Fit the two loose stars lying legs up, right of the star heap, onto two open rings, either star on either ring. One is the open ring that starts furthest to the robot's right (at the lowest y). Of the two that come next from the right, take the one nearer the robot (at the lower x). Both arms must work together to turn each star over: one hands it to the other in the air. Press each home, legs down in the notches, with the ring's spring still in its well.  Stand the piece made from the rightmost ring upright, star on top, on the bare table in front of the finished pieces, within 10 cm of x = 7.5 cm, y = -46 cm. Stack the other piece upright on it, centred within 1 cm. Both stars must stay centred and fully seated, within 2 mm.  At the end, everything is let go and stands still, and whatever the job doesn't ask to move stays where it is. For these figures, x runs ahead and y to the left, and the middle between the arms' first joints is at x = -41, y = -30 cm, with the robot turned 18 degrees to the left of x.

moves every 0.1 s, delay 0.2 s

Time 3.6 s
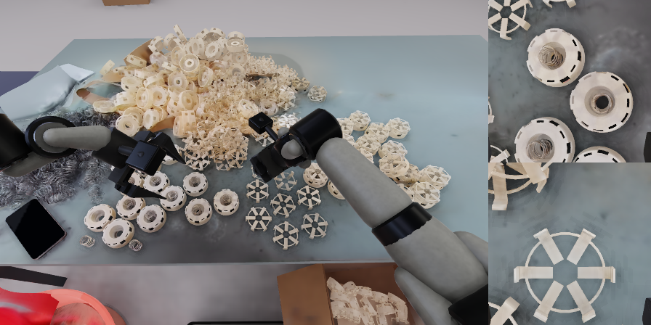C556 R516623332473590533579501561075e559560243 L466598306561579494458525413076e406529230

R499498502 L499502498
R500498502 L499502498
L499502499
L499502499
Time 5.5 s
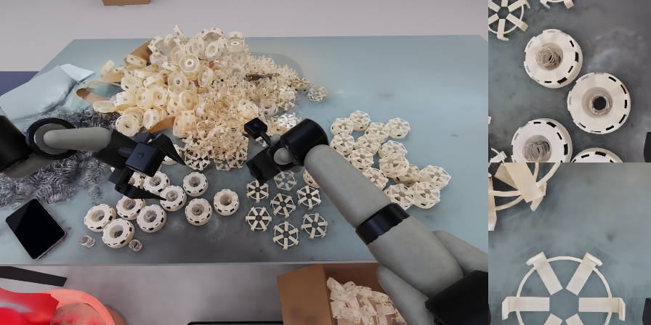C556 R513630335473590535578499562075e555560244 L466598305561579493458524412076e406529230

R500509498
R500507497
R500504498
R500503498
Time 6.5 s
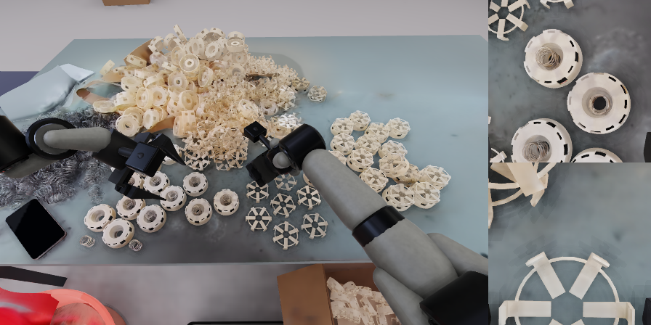C556 R513633334473590534578500562075e554561244 L466598305561579493458524412076e406529230

hold
hold
R500500500500501500481
R501500500500501500481
R500501499500500500491
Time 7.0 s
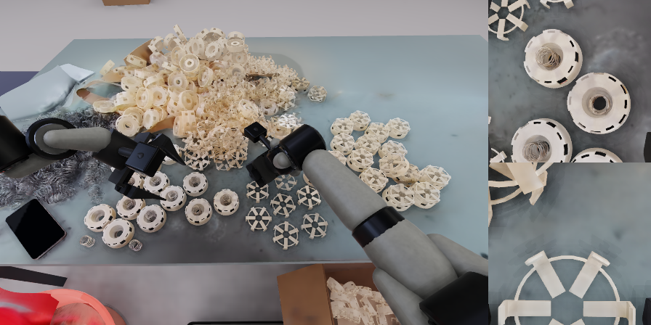C556 R513633334473590534579500562071e554561244 L466598305561579493458524412076e406529230

hold
R501501499500500500495
R500501499500500500495
R500485498500500501506 L507499498500499495500
R500470496500500502500 L513499495499499489500
R505453482502499512500 L522500491498498482500
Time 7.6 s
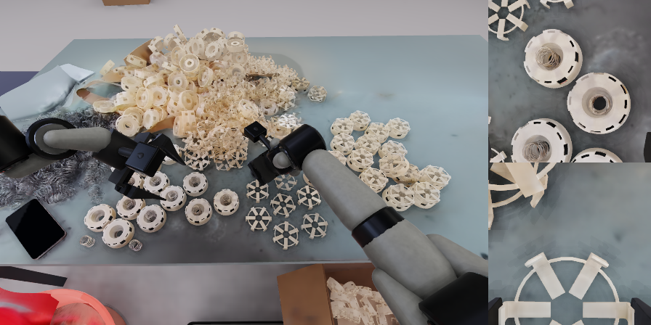C556 R513632334472590534579501562062e555561243 L466598305562578493459525412076e406530230

R508447467503498521500 L527499489497498478500
R518459454503498526500 L530500489497498477500
R519477446501497528500 L530501489497497476500
R510484447501496530500 L530499490497497476500
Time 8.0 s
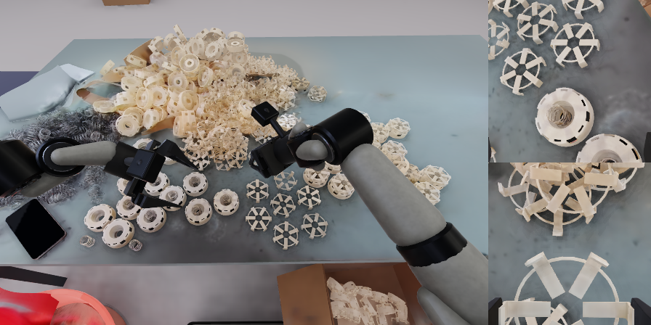C556 R512610327452579539575515564062e567566233 L475597301579560491466531411076e407536228

R505483454502495531500 L529500490496498476500
R502484460503495531500 L530498491496498476500
R501486463503496531500 L532498491496498476500
R499489466503496532500 L533498489496498477500
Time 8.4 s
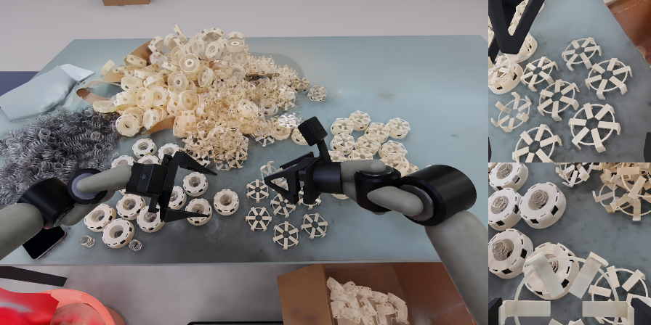C556 R516600309421548538559542569062e579575210 L487596297595530492481537409076e411548227

R497488469504496532500 L533498490496498477500
R498489475503497528500 L529497493497499479500
R499491481502498525500 L526497495498499481500
R499492488502498518500 L520496497499499487500
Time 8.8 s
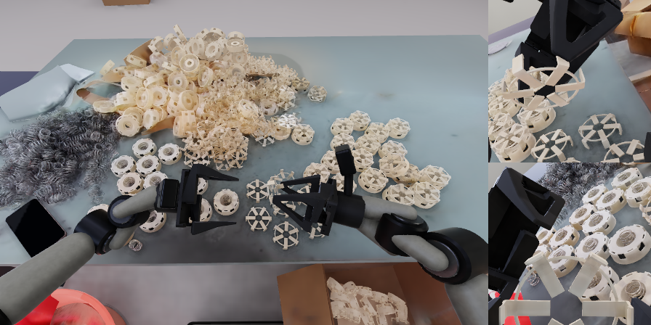C556 R516594296407508535533558574062e578581193 L499595293600498494495536407076e419561225

R500494493502499512500 L515497499499499491500
R501494497502500507500 L506498501499500496500
R501496499501500503500 L501499502
R501498501
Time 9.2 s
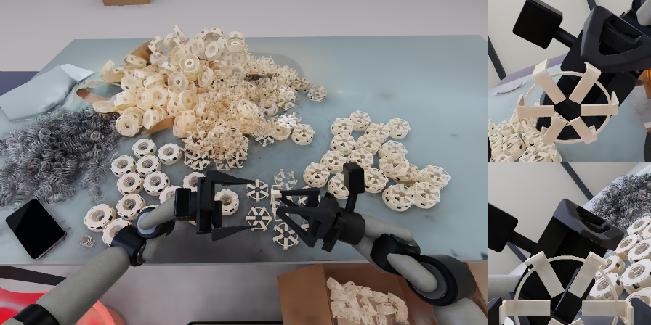C556 R515592291406487533518562576062e574583188 L507594291598481495502534406076e426569224

R501497501
R501497501
R501496501
R501497501
R500498501
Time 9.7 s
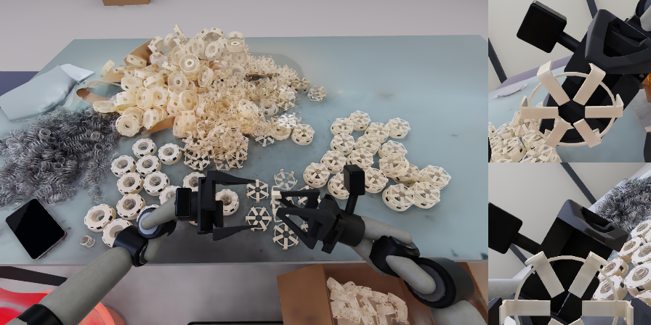C556 R515592291407485533517563576062e573584187 L507594291598480495502534406076e427570224

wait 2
L511498498499500499500
L521496497
L524495497
L524493495
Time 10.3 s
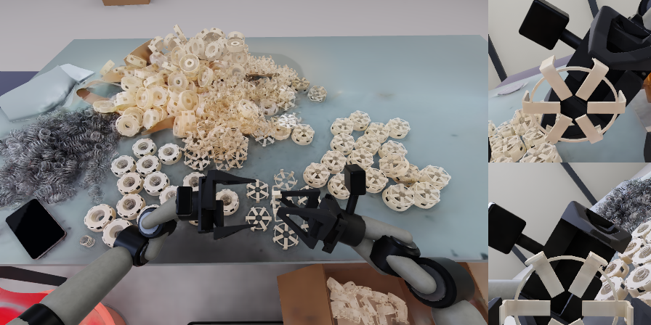C556 R516592291407485533516562576062e573584187 L508594292598480496503533406076e427570225

L516494497
L512496497
L508497499
L505497498
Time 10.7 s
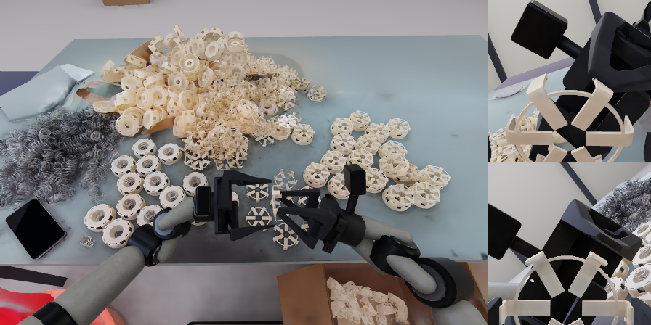C556 R516592291407485533516562576062e573584187 L515593291598480496503532405076e429571225

L503498498
L503499498
L503499498
L503499498
L502498499
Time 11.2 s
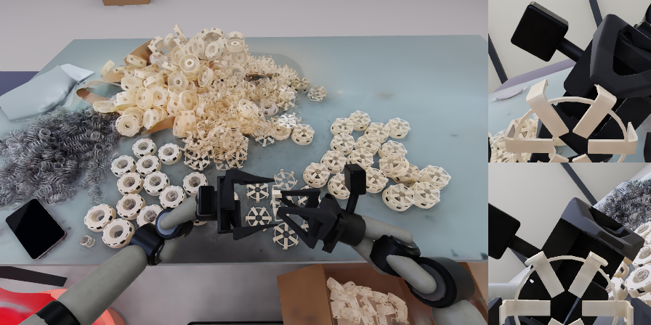C556 R516592291407485533516562576062e573584187 L516593291598480496503532405076e430571225

hold
hold
hold
hold
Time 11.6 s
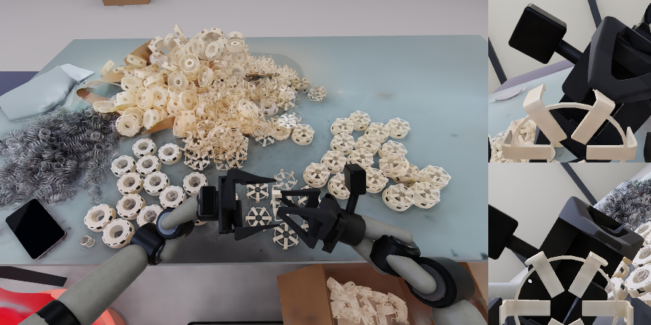C556 R516592291407485533516562576062e573584187 L516592291598480495502533406076e430571225

L500500500500500499480
L500500499500500499480
L500500500500500500489
L500500501500500500495
L500500500500500499495
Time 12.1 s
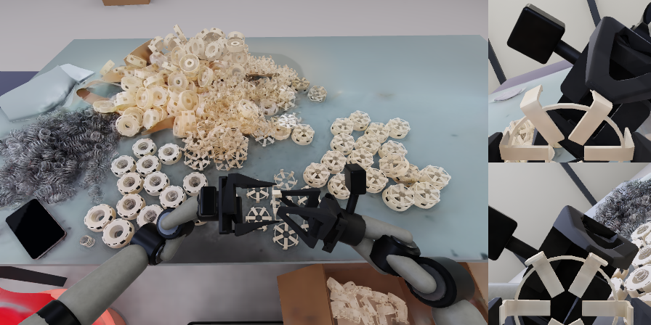C556 R516592291407485533517562577062e573584187 L516592291598480495502533406062e430571225

L500500500500500499495
R500500500500500500514 L501499500500500500505
R500500500500500500514
R500500500500500500509
hold
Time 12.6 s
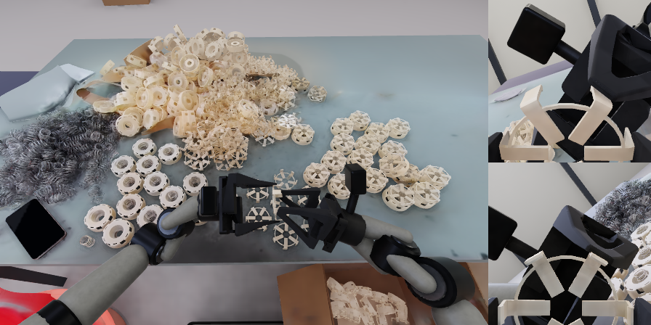C556 R516592291407485533517562577069e573584187 L516592291598480495502533406062e430571225

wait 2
R512499502501498496500 L485504502501501504500
R524498504503495491500 L471507503503502508500
R530501511506491481500 L458511508507505518500
R524505515507488475500 L452512512511506526500
